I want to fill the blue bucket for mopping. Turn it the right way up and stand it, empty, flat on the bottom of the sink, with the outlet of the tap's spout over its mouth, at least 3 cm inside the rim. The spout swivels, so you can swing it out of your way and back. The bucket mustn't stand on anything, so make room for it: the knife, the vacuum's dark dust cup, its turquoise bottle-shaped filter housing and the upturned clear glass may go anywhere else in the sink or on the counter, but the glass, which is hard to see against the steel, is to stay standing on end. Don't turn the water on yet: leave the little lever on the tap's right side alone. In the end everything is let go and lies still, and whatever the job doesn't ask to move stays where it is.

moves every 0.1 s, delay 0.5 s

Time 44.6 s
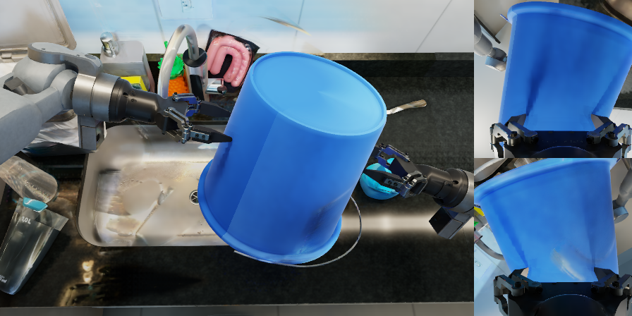C566 R549643316406476522498437422098e637634215 L502635323597517485501563578099e394585260

R497505505489500504500 L505508499488496499500
R495506504489499504500 L504508498488496499500
R494507504489500504500 L503509497489496500500
R493508503489500504500 L502508498489496500500
R492509502489500504500 L501509497489496500500
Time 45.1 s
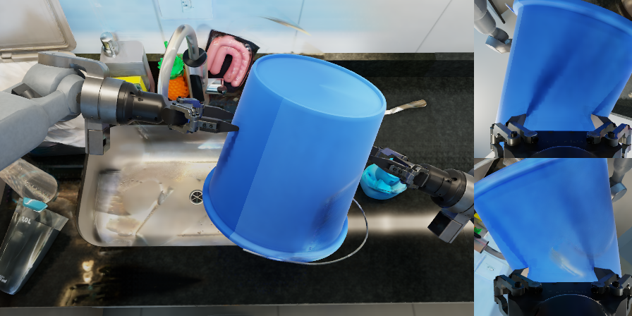C566 R551645321408472529503423436098e637634216 L504637327599513490496577564099e394586262

R491510502488500504500 L500510497489495499500e505492498
R489510501488499504500 L499510496489494499500e506491497
R489510501489500504500 L500510496490495500500
R488511501489500504500 L499511496490495500500
R487512500489499503500 L498511496490494499500
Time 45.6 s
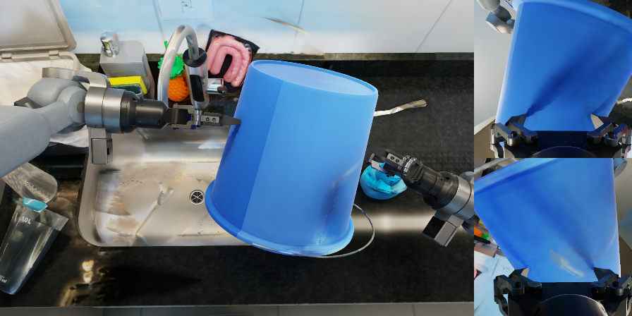C566 R552649325412472537508413452098e637633217 L504641329599512498490588547099e393587262

R486511499489499502500 L497512495490494499500
R486511499489499502500 L497511494490494499500e504492495
R485511497489499502500 L497512495490494500500e505491496
R484512498489499502500 L497512495490494500500
R483512497490498502500 L496513495490494499500
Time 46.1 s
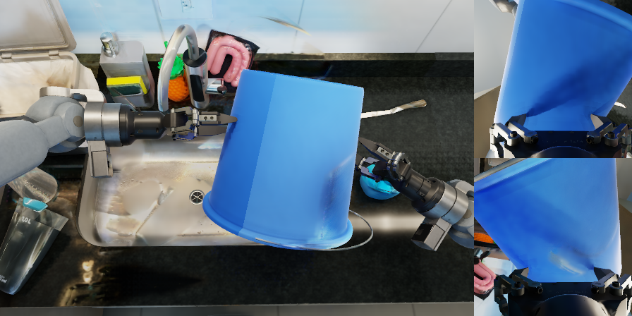C566 R549655329415474546513405471098e637633218 L502647331599513509485595529098e394584260

R483512496490498501500 L496513494490494499500
R482510496489498501500 L495512494490494499500
R482509495490498501500 L496511494491494499500
R485504494494497501500 L499506494495497499500
R486502493495497500500 L500505494495498499500
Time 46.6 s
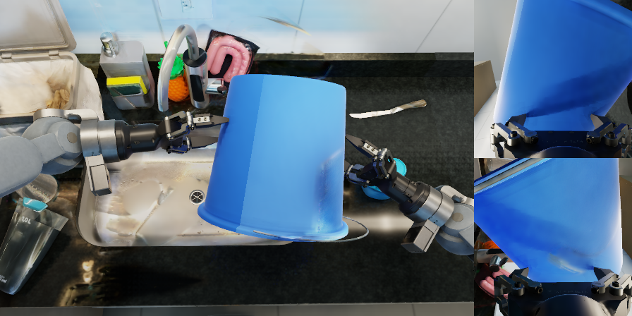C566 R546662331417481552516402489098e637632219 L498654332597515521482598510098e394582257

R486502493494497500500 L500505494495497499500
R486502493495497500500 L500505494495498499500
R488500493497497501500 L502503493496499499500
R487500493497497501500 L502503494496499499500
R488501493496498501500 L502503493496499499500
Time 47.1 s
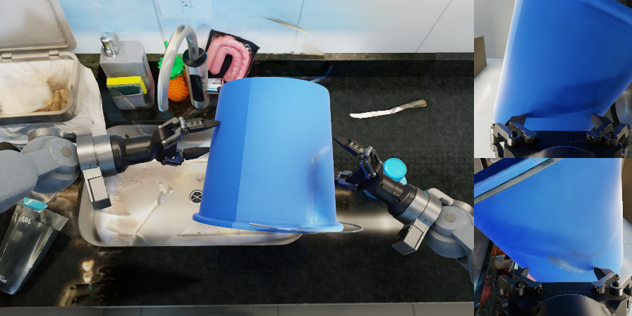C566 R542669333418489555516401505098e636631220 L494660333594519530482598494098e394580255

R487501493496497501500 L502503494496499499500
R489498493498497501500 L504501494
R490497493499497501500 L505500494
R490497493498497501500 L505500493498501499500
R490497493498497501500 L505499493
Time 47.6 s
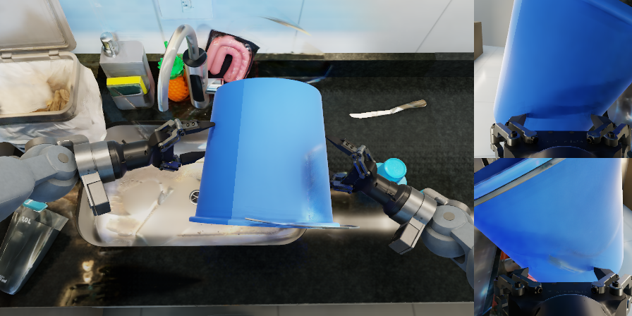C566 R540672333417494556516402513098e636631221 L491663333592521534483597486098e394580254

R490495493 L505498494
R491495493 L506498494
R491495493 L506498494
R491495492 L506497494
R491495492 L506497494
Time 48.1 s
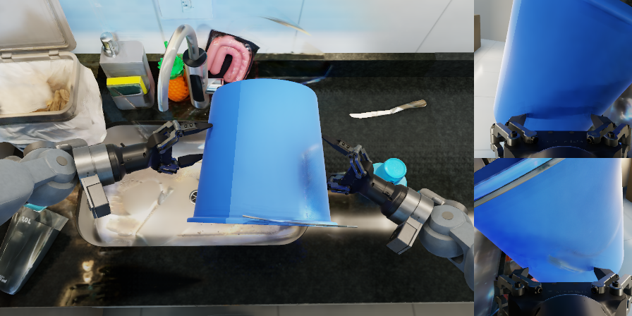C566 R538673333417497556515403517098e636631221 L490665333591522536483597482098e394579254

R491495493 L506498494
R491495493 L506498494
R489495492 L506498494
R488495492 L505498494499501499500
R484495492499497501500 L503499494498500499500
R482496491498497501500 L502500494498499500500
R479497490497497501500 L501502493497498500500
R477497490496497500500 L500503492496497500500
R474497489495496500500 L498504491495497500500e496498491
R473497488495496500500 L498504490495496500500e495499490
R473498487495495500500 L497506490494496499500
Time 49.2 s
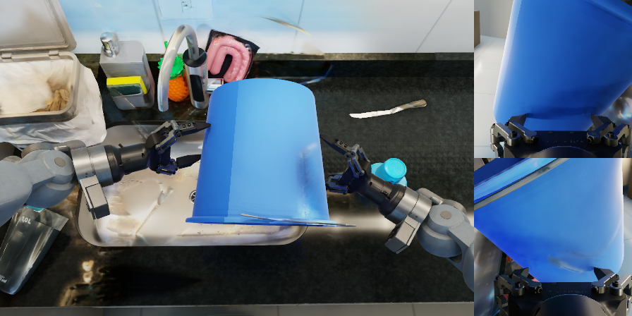C566 R537674333417498556515403518098e636630222 L489665333590523537483597480098e394579253

R474499486494495500500 L499506488494497499500
R475498487494495500500 L500506488493497499500
R475498486494494500500 L500506487493497499500
R476498486494494499500 L501506487493498498500
R477498486494494499500 L502506486493498498500e496500493
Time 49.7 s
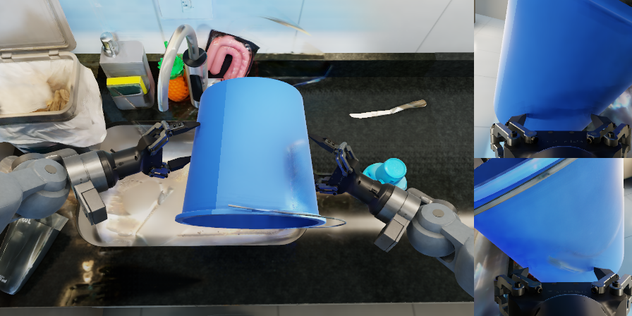C566 R532676334418504557514405527098e636628225 L484668334585528546484595472098e393577249

R478499485494494500500 L503506486493498498500e496500493
R478499485493493500500 L504507485493498498500
R479499485493493499500 L505507485492498497500
R480498486493493500500 L506506486493499497500
R481499486493493500500 L507506485493499497500
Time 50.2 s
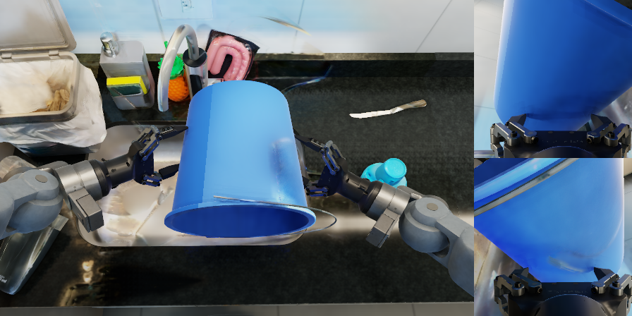C566 R526679333417513554511408539098e635625228 L478673333579533551487591460098e393575246

R482500486493493499500 L508506484492499497500e495502495
R482500487494494499500 L509506484492499496500e493503495
R483500488494494499500 L509505486493499496500
R483502489493494499500 L510506486493499496500
R484502489493494499500 L511506486493499496500
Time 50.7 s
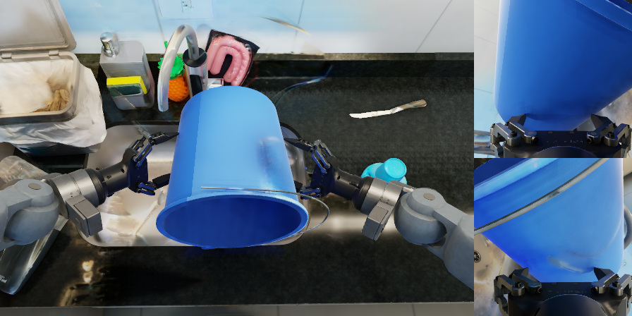C566 R522683332415523548506414551098e633622233 L473678332574540554492585449098e393575244

R484502489493494499500e495496512 L511506487493499496500e496503499
R484502489493494498500e495497512 L511506487493499496500e494505498
R484502492494495498500 L512504489493499496500
R485502493495495498500 L513502490494500496500
R487499491496495500500 L514500491497501496500
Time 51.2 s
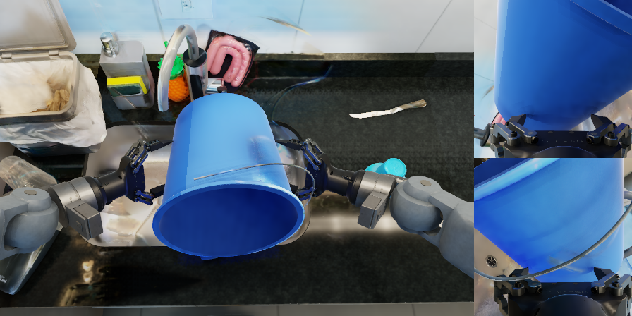C566 R519687331415532541500421562098e631617239 L470684329570546555498578437098e392575243

R487498491497495500500 L515498491497501496500
R487499491497496500500 L515499491497501496500
R486498491497496500500 L514498493497501496500e495505500
R486498491496496500500 L514498493497501496500e494505499
R487497492496496500500e497501507 L515497494497502496500
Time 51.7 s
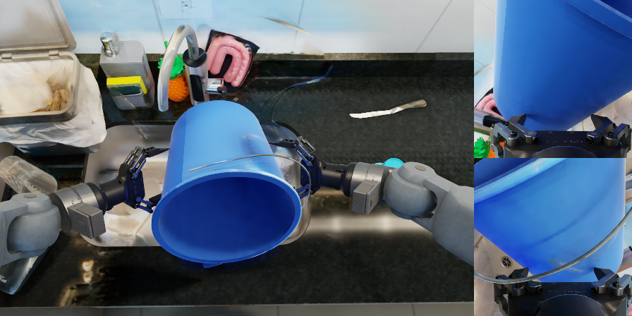C566 R517692332416542534494429570098e628614245 L468690327567551554504570428098e391576244

R487496491498496501500e499504504 L515495494499502496500
R487494491499496502500 L515493495500503497500
R487493490499496503500 L515492495501503497500
R488492490499496503500 L515491495501503497500
R488492489500497503500 L515491495501503497500
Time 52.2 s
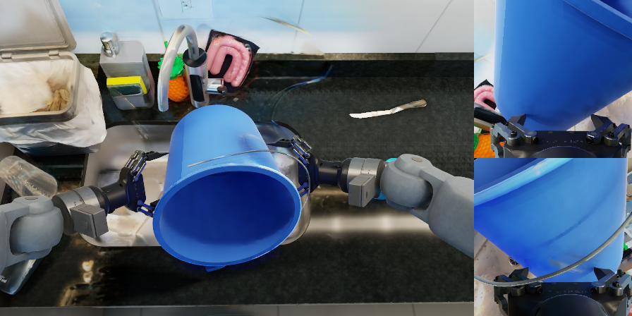C566 R517695332417547530490434575098e626612249 L467694326565554553508564424098e390577245

R487491490500497502500 L515491495501503497500
R487491489500497502500 L515491495501503497500
R487491489500496503500 L514491495501503497500
R487492489500496503500 L514492495501503497500
R487492489500496503500 L514491495501503497500
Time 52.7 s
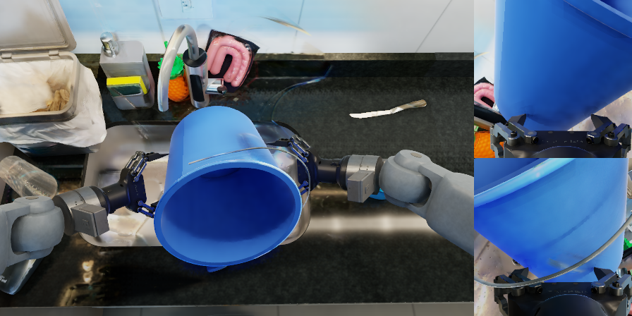C566 R517696333417548529489436576098e625613250 L467694326565555553509563423098e390577245

R487492489500497503500 L514491495501503497500
R487492489500497503500 L514491495501503497500
R487493489500497503500 L514492495500503497500
R487493490499497502500 L514493495500503497500
R488495491498497502500 L515494496499502498500
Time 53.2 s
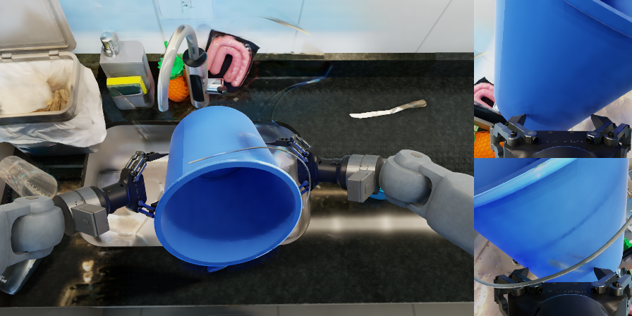C566 R517696333417548529489436576098e625613250 L467694326565555553509563423098e390577245

R488496492497496502500 L515495497498502498500
R489499492495496502500 L515497497496502498500
R488500493494497501500 L515499498495501499500
R488501494493496500500e493501512 L514501499494500498500
R487503494492496500500e492502514 L514503498493500497500
R486504495492496500500 L512503499493501496500
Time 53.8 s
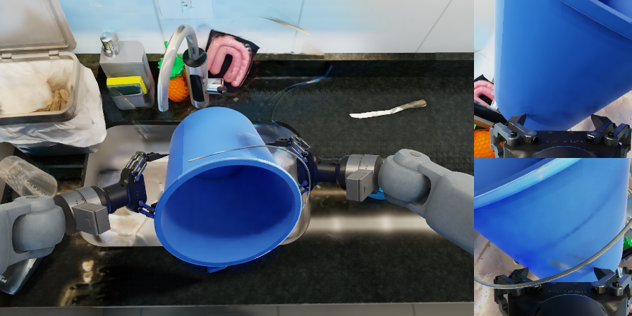C566 R517697333418549528489437577098e625612251 L467695326564557552510561421098e391577246

R485504496492496500500 L511503499493501495500
R484503496491495499500 L511504499493501494500
R484503496491495499500 L511504499493501493500
R484503496492495499500 L511503499493501493500
R485504495491495500500e487506517 L511503498493501493500
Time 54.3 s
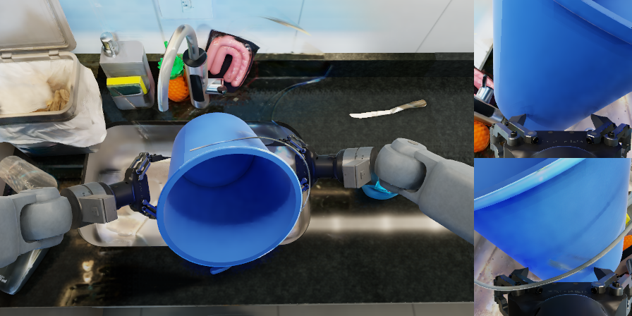C566 R517702333419555520486448584098e622612256 L467700325561564546512550414098e395576249

R485505496491496500500e487508517 L511502499493500494500
R485506497491496500500 L511502500493500494500
R484505498491496500500 L510502502493500494500e496510508
R483504499491496501500 L508502504493500495500
R481504500491496500500 L507502505493500495500
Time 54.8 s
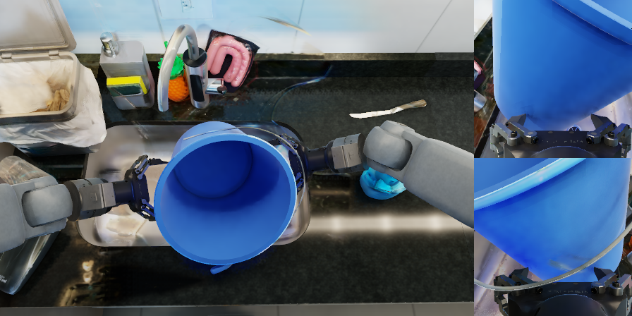C566 R515707334421561507480464591098e614611266 L466707325563568537518534408098e394579254

R481504501491496500500 L506502506494500495500
R480504501491496499500 L505503505494499495500
R480505500492496499500 L505503504493498495500
R480505500492495499500 L505504503493498496500
R480505499492495498500 L505504503494498496500
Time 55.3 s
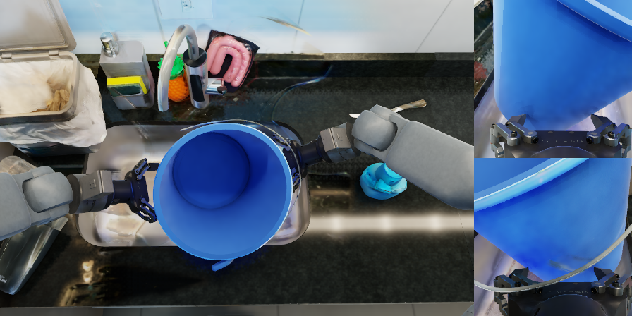C566 R514714335424565493476481595098e607614275 L465713324565571528522517404098e393584259

R480505499493495497500 L506503502495497495500
R481504498493495497500 L506503501495497495500
R481504498493495497500 L506502501494497495500
R481504498493495497500 L506501503495498496500
R483500498496497499500 L507497505498499497500
